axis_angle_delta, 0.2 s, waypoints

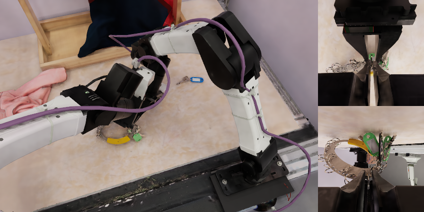R 248 -29 70, -44 53 -73, -73 -69 -5, 13. L 238 -19 100, 45 -39 -81, -73 -68 -7, 5. Camera -118 3 724, 50 -15 -85, -30 -95 -1

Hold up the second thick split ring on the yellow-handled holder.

right position: 0.0 0.0 0.0; rotation: -0.44 0.90 0.01 0.1; gripper: 1.3
left position: -0.7 1.0 -1.0; rotation: 0.46 0.89 0.01 4.5; gripper: 0.0
